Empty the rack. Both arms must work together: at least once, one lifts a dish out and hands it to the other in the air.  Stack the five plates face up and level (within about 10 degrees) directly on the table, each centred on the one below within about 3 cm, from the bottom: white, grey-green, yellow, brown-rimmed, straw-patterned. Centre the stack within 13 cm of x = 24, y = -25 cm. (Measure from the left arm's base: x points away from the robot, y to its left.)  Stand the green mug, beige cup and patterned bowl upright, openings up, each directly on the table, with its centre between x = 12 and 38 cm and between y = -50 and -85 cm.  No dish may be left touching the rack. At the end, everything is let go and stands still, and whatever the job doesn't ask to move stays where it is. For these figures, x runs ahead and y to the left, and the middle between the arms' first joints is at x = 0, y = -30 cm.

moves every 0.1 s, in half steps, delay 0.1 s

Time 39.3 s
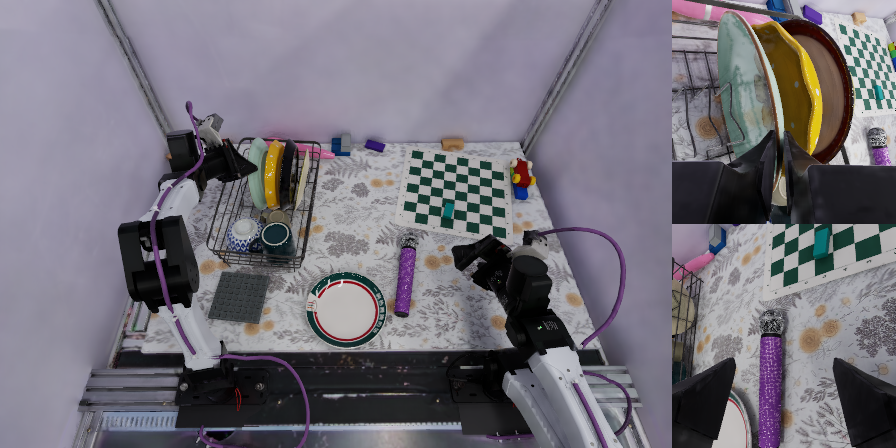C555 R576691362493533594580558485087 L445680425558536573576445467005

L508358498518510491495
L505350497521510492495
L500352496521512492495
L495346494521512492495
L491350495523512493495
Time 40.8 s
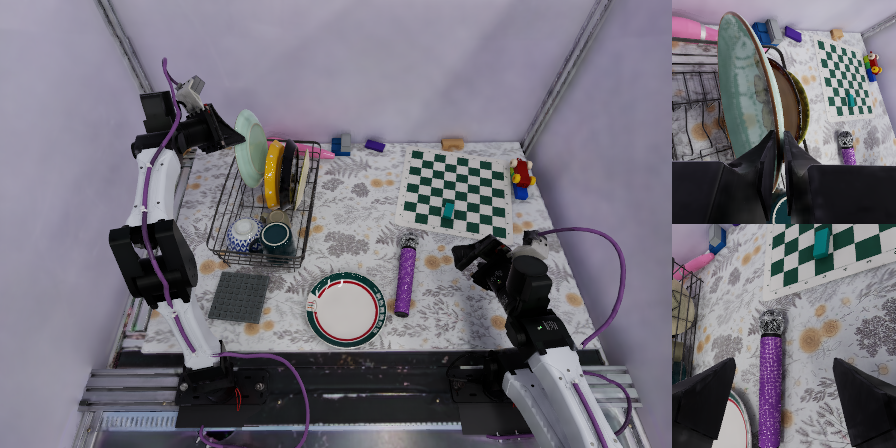C555 R576691362493533594580558485087 L441656427560533572574443465005

L507462492513506498495
L506474490507502501495
L503480492
L500488496
L499496498
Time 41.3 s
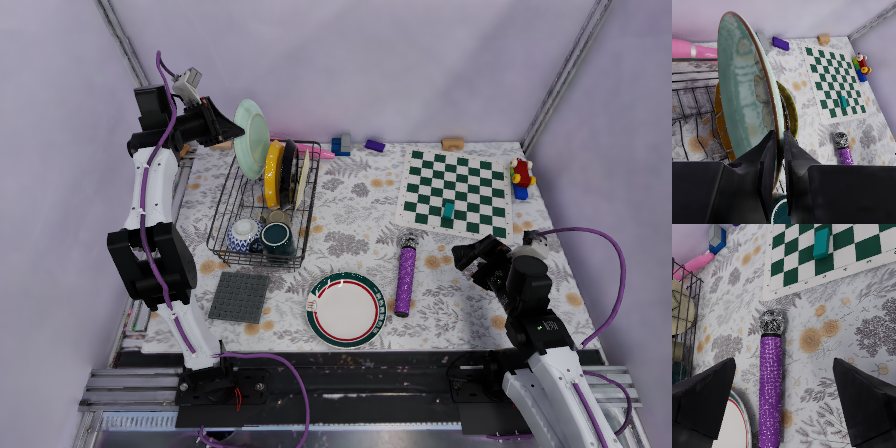C555 R576691362493533594580558485087 L443650425563528572572445458005

L499506503
L498512505
L497512504
L498512505
L497512504
L497510504
L497510504
L497510504
L497510504
L500502487501500506495
L505494469504502514495
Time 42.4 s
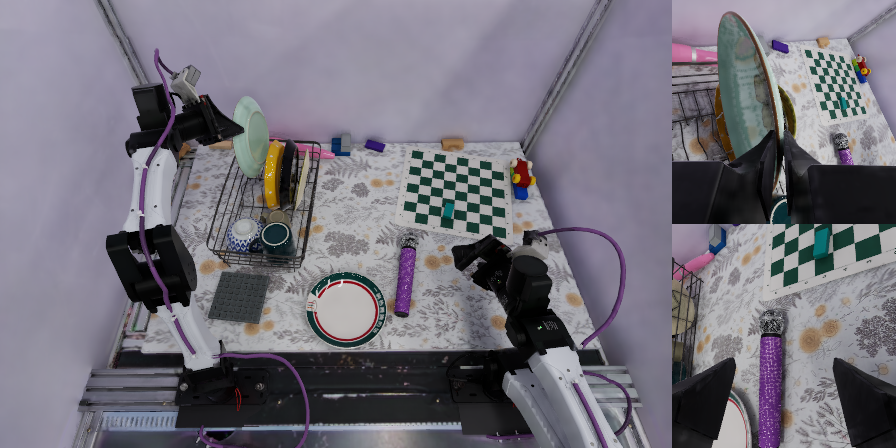C555 R576691362493533594580558485087 L442649425562528573573446458005

L509484440510502526495
L517472414515502537495
L516474417514502533495
L525480413515502537495
L530498417516502539495
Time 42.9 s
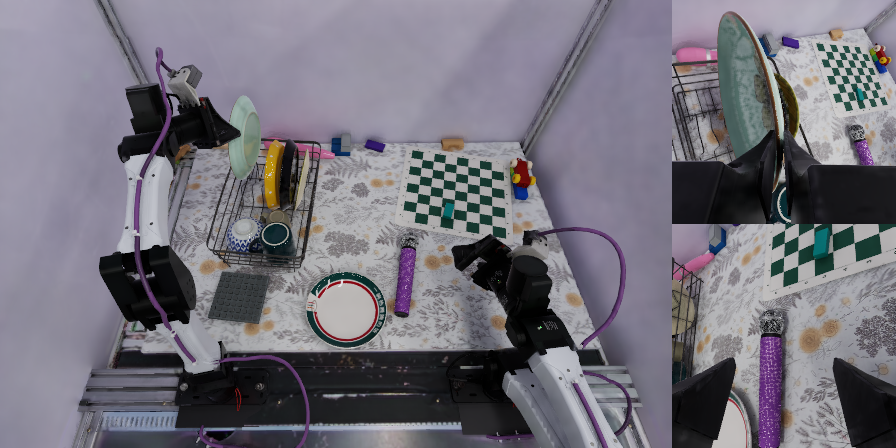C555 R576691362493533594580558485087 L444640414558529576581464453005

L519526438507500534495
L520532435506498537495
L521528437512498539495
L516530446511496537495
L526526437513500538495
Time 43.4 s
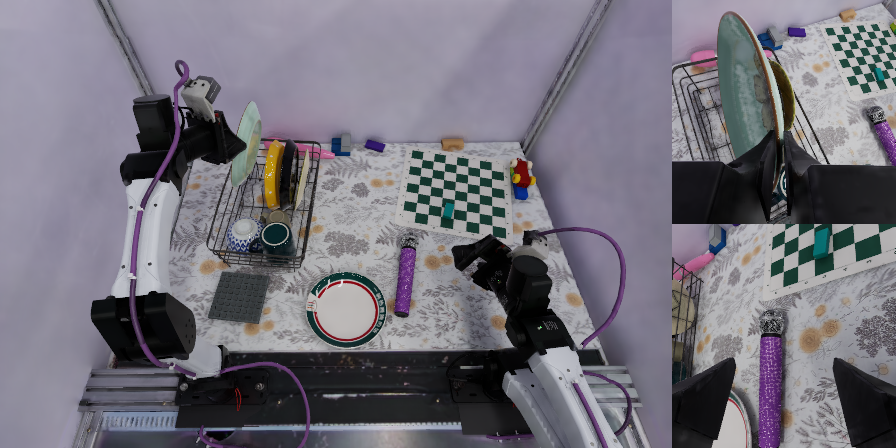C555 R576691362493533594580558485087 L451641400552534578585485450005

L528520438519500540495
L524528447518498538495
L527530445518500538495
L526528448519500540495
L523532451519498540495
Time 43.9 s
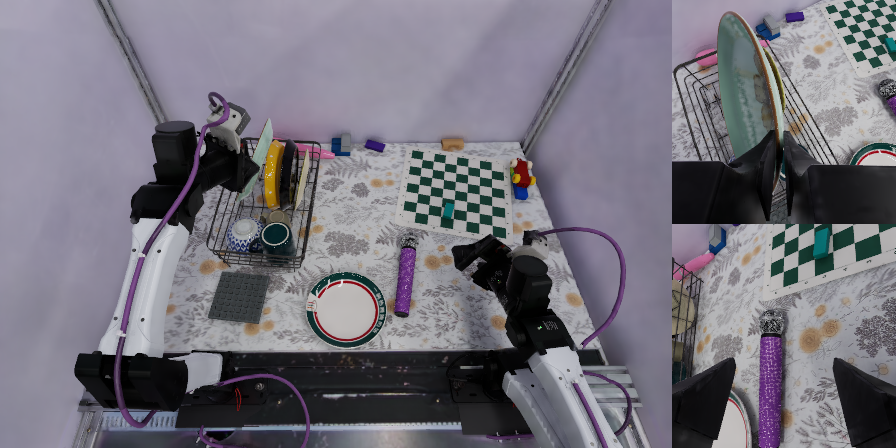C555 R576691362493533594580558485087 L460641385550535579583506445005

L527536450519500540495
L527538450521500539495
L528540451521498541495
L512532474515494533495
L512530479517494532495
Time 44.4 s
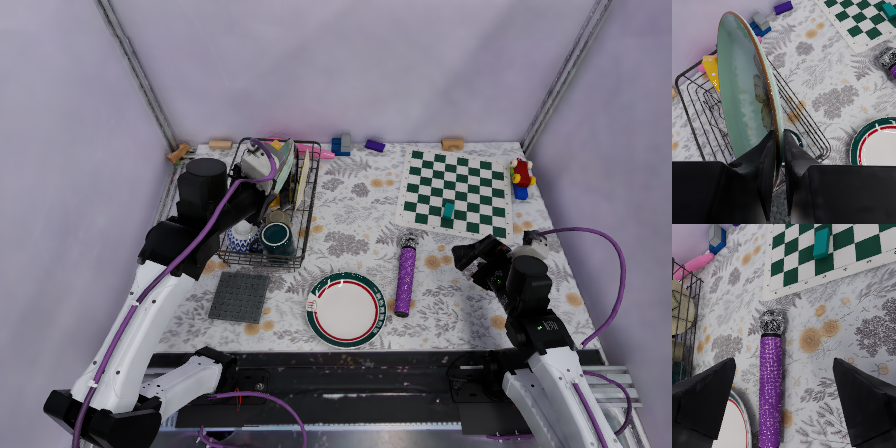C555 R576691362493533594580558485087 L471645369552536578574527438005

L515532480517494532495
L522544467520494537495
L521534475517496532495
L520532477518494529495
L515534480519492531495
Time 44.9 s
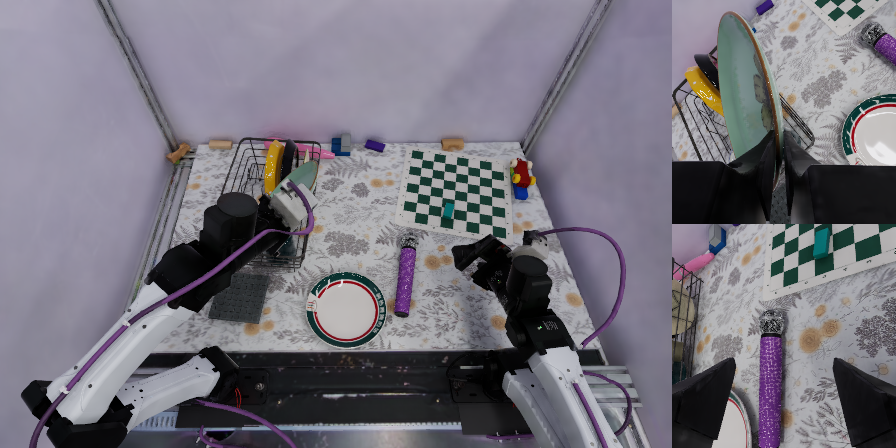C555 R576691362493533594580558485087 L480649359554537576564540435005

L520544473522490536495
L517538481519492531495
L516538483520490528495
L515542484521488530495
L519546475524488533495
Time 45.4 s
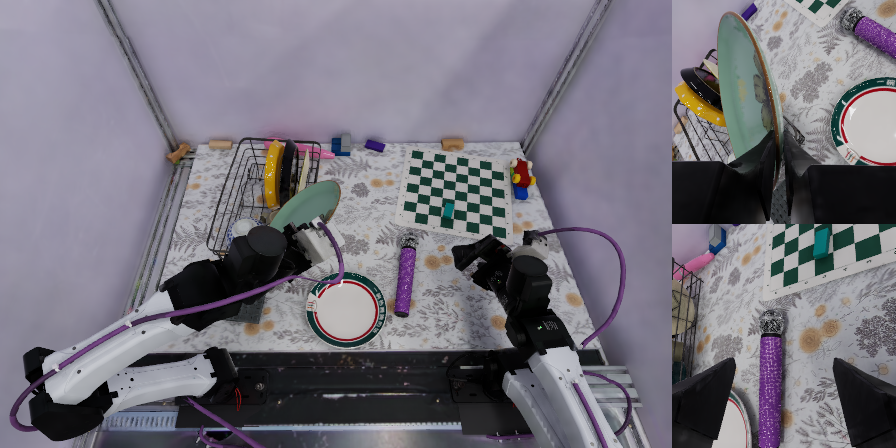C555 R576691362493533594580558485087 L487655349553539575554553434005

L518538483520490528495
L519544484520488528495
L520554486521486530495
L523566478523486534495
L518560483519488531495
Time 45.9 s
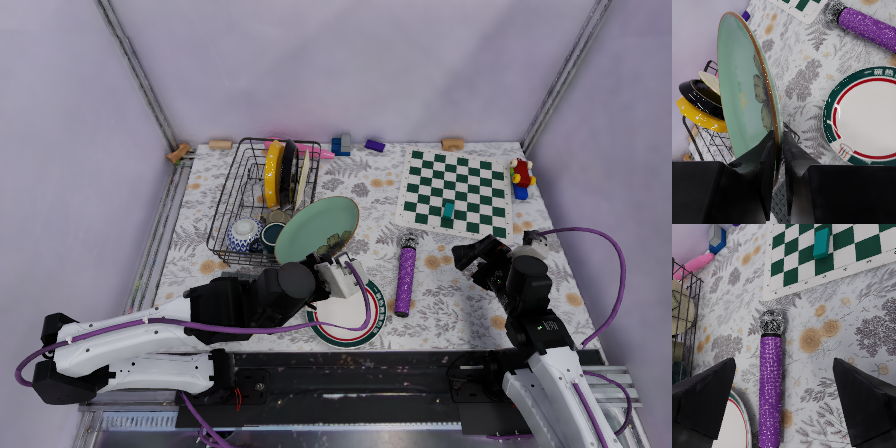C555 R576691362493533594580558485087 L496661338556540572540563434005

L514562487518486529495
L510562489521484530495
L512572483524484533495
L505566487523486531495
L501574488522486532495
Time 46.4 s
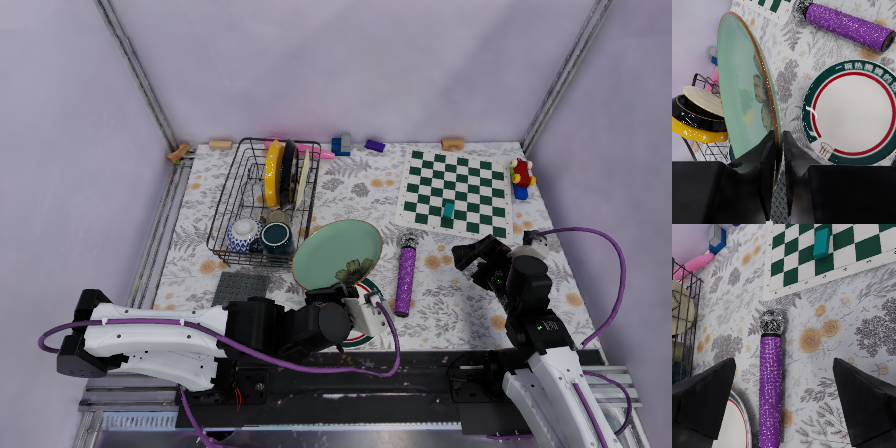C555 R576691362493533594580558485087 L506671329556545569528568432005

L494574496523484531495
L497582493527482534495
L489574501529484533495
L484580503529484533495
L475580512531480532495
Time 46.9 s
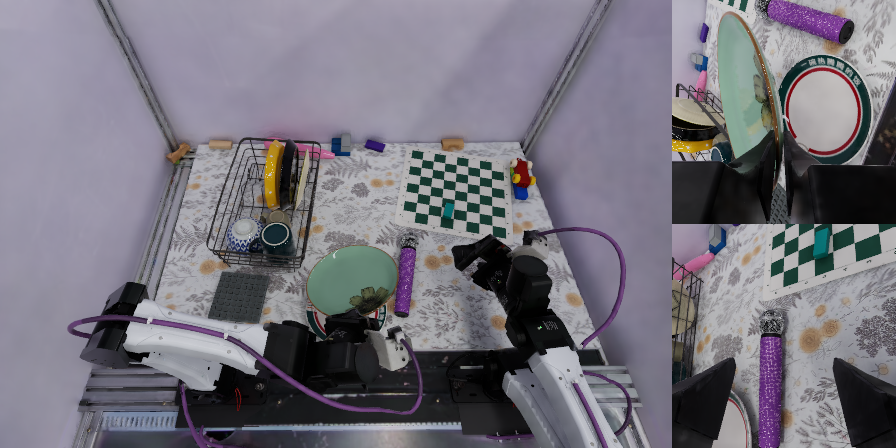C555 R576691362493533594580558485087 L512684322554551567518570431005

L475590512534480535495
L468576517533480533495
L460574523534482530495
L452560534535480528495
L451558536537480527495
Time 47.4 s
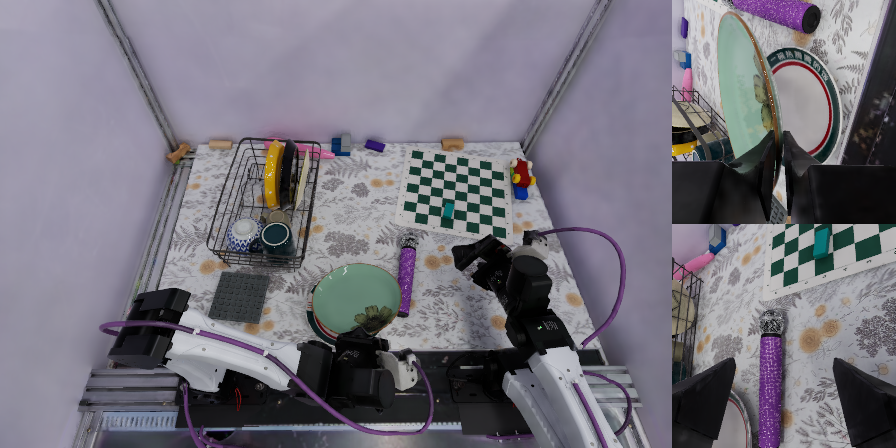C555 R576691362493533594580558485087 L514697319548555568514572432005

L448556536539480530495
L446546536538482529495
L445526539539484526495
L442518541539484526495
L443516543541486525495
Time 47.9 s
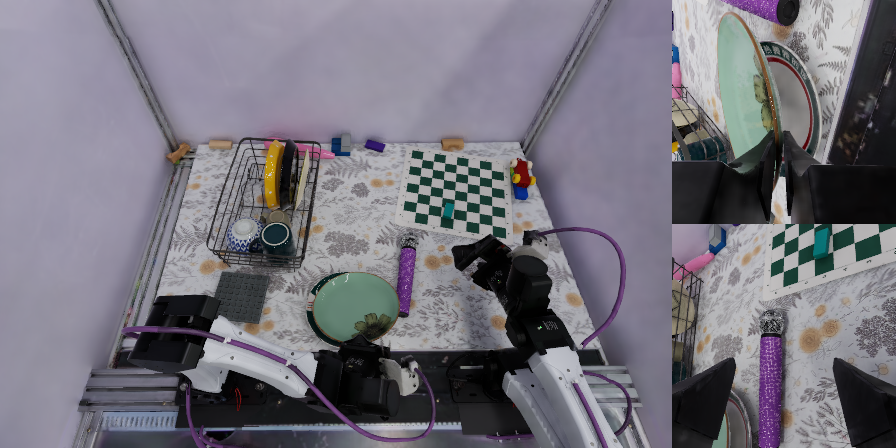C555 R576691362493533594580558485087 L515706318545557569512572432005

L441520543540486528495
L438522542541486530495
L438520542541486530495
L436520543541486530495
L436514543542486529495
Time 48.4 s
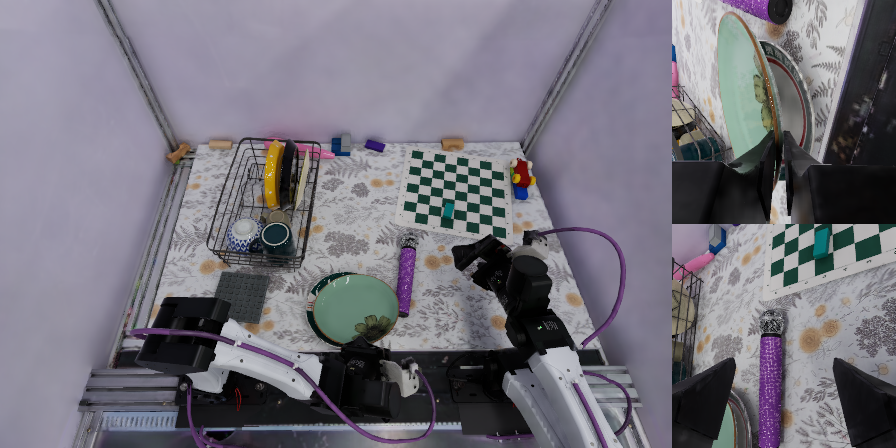C555 R576691362493533594580558485087 L515710318543557570512573433005

L436508543541486527495
L436502543541488527495
L436500543541488527495
L436498543540488528495
L436498542540488528495
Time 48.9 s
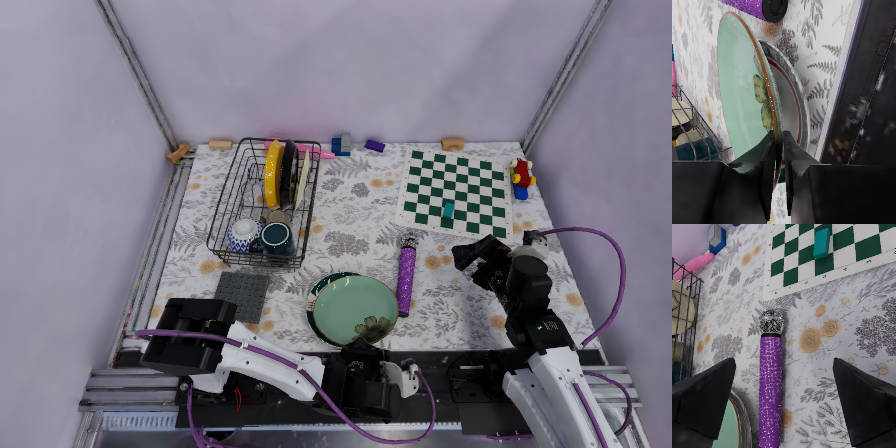C555 R576691362493533594580558485087 L515711318542557570512574433005

L440496542539488526495
L449486537536490520495
L464476532531490514495
L477468526528492507495
L488470521523494502495
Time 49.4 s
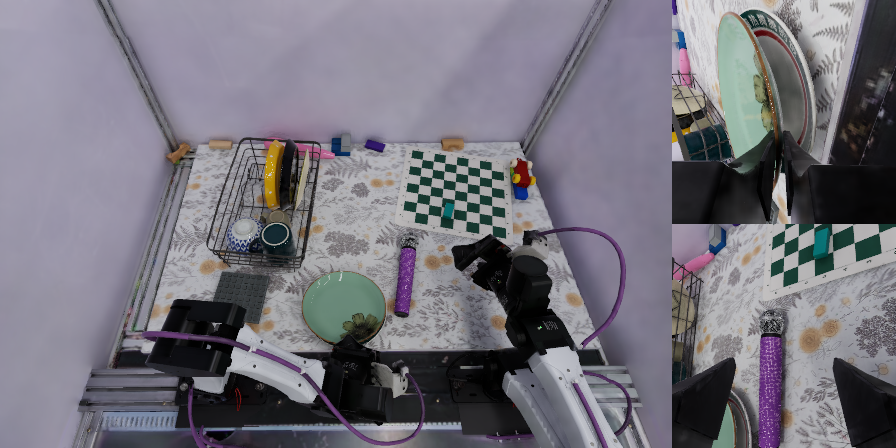C555 R576691362493533594580558485087 L508714321534555576504580441005

L494474516518494500495
L497480512513496498495
L499484507508496498495
L502490504
L504494503
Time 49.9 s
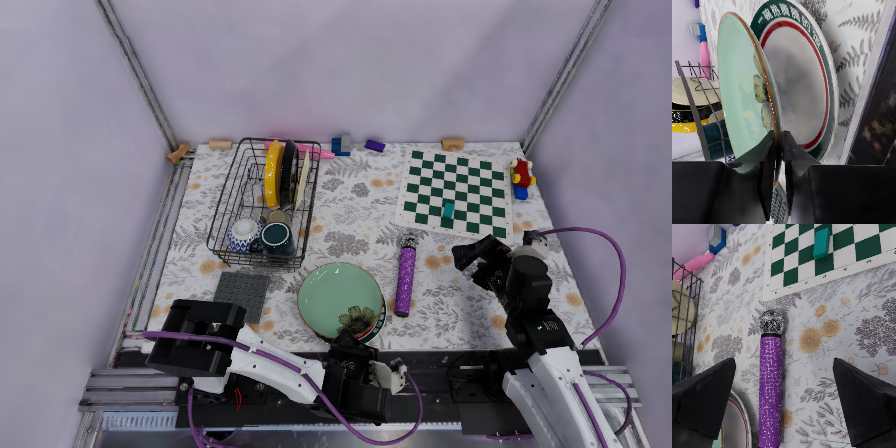C555 R576691362493533594580558485087 L507711323532549581504585447005

L506496499
L508498498
L508498498
L506498499
L505498497
hold
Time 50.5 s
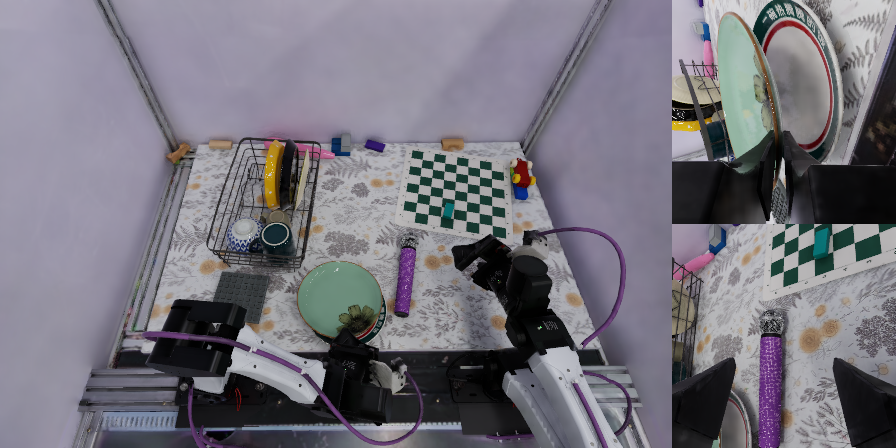C555 R576691362493533594580558485087 L507711323532548581504585448005

hold
hold
hold
hold
L508514498497502499495
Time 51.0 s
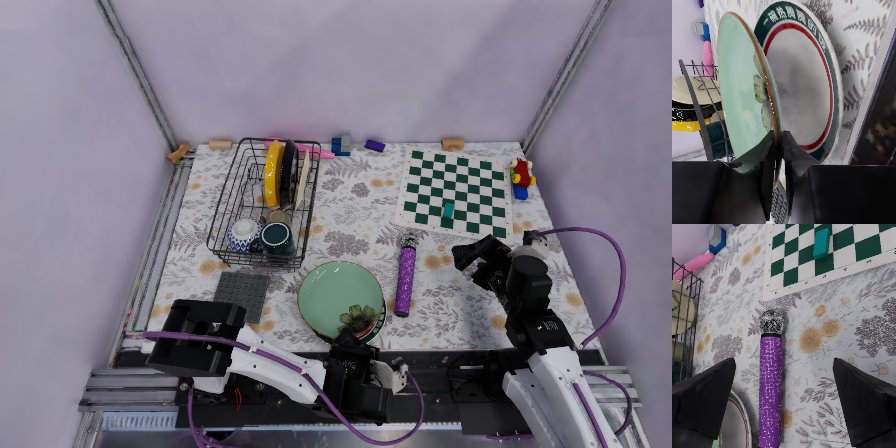C555 R576691362493533594580558485087 L507710323532548581505585448005

L514526496
L520536495495504498495
L523542493494504496495
L520536495493504494495
L514534493494506496495
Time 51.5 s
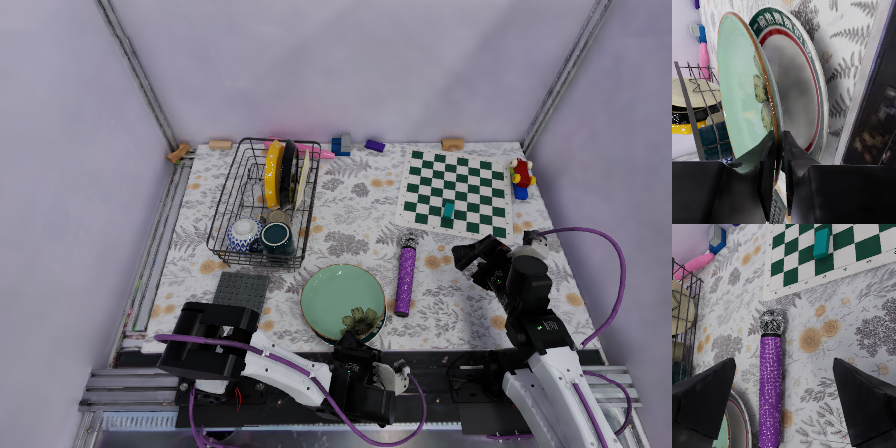C555 R576691362493533594580558485087 L510715323533548581506585447005

L507524497495506498514
L501518497496506502510
L496512495495504503516
L496512491493504503505
L499506474492504502500
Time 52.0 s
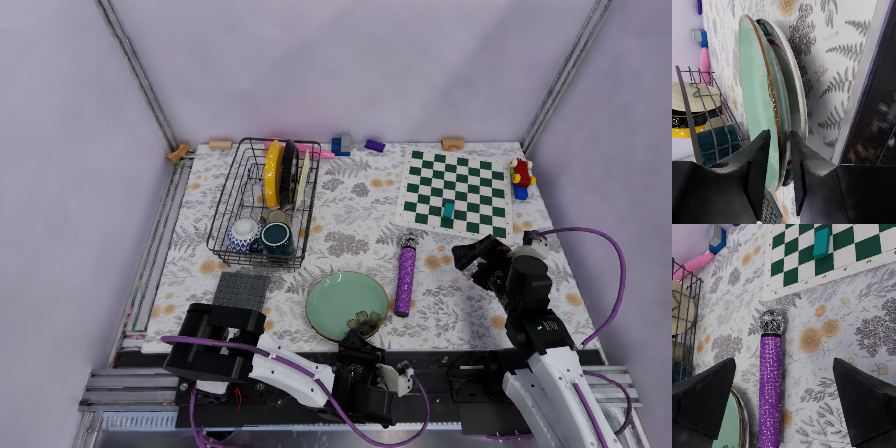C555 R576691362493533594580558485087 L511714323534546582507586449022

L502498457492504502500
L509486434491502500500
L512480417489502501500
L500494438490498502500
L480490463481492498500
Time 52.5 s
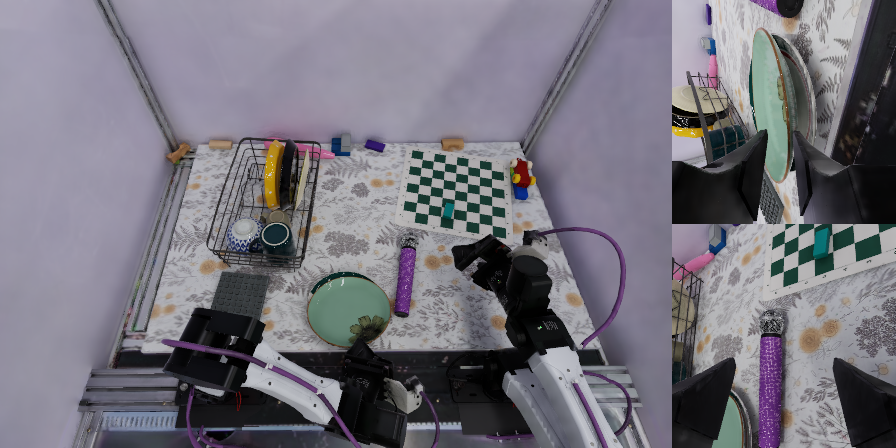C555 R576691362493533594580558485087 L517706312539543581508586450022

L465486483471486494500
L457476516457482485500
L456462538449478471500
L452470558443478469500
L449494562444484476500
